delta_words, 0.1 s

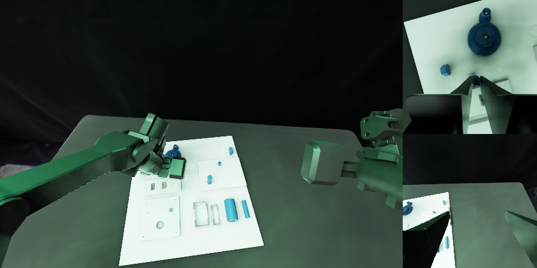R 253 275 173, 6 65 75, 99 2 -10, 86. L -139 509 266, 4 95 32, 99 0 -15, 9. Camera 558, -1 78 63, 100 1 0

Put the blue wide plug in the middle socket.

R right 0 L left 7 down 4 near 1 tipaway 0 close 8
